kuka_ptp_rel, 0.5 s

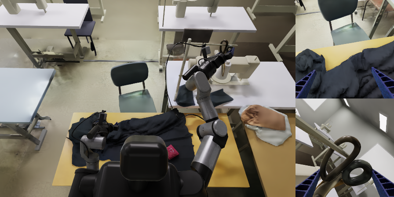R joints -85 -51 38 -57 16 64 -70, 690 -476 663, 75 -64 16, -50 -40 77, 91. L joints -7 8 8 -136 14 84 93, 436 233 244, 79 -9 -61, -12 -99 0, 103. Camera -83 -34 1297, 56 0 -83, 1 -100 1

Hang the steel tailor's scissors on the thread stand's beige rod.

R: PTP_REL {A1 -3.21, A2 7.53, A3 -2.53, A4 10.89, A5 8.38, A6 -0.56, A7 21.79}
R: GRIP(50.0)
